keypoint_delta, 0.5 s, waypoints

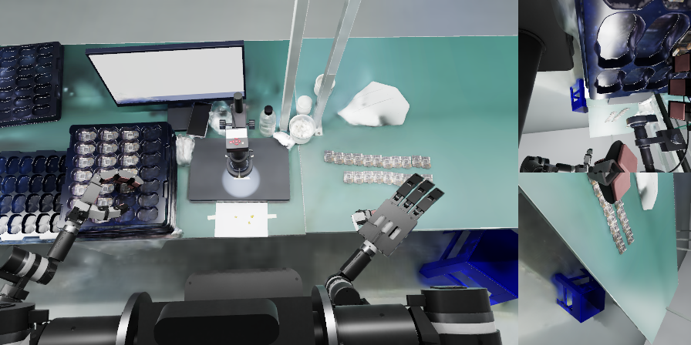R 424 1192 307, -3 36 93, 100 1 3, 117, tips -37 84 167, 68 210 227, 65 238 202, 64 257 170. L -415 1211 339, 85 -42 32, -15 -77 -62, 90, tips -28 -94 162, 4 -189 194, -1 -215 170, 1 -231 138. Camera 1466, 1 94 34, 100 -1 0

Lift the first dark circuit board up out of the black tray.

Ri500500500m500500500r500500500 L495499499503505504500499499i501500500m500500500r500500500
